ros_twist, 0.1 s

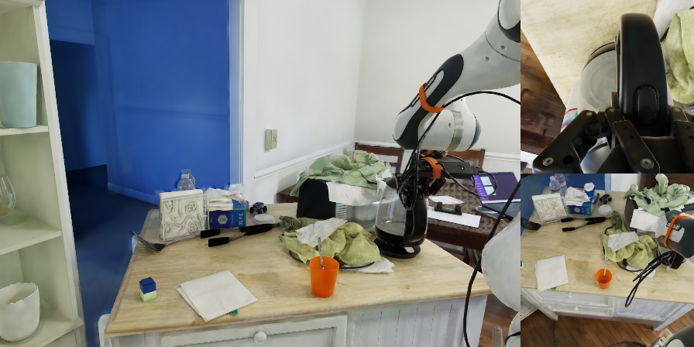R 279 -502 200, 17 -26 -95, 85 53 1, 40. Camera 118 556 507, 54 -81 -23, -83 -56 2

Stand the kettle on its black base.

twist: {linear: {x: 0.004, y: -0.003, z: 0.006}, angular: {x: 0.00, y: 0.00, z: 0.00}}
gripper: {position: 0.000}
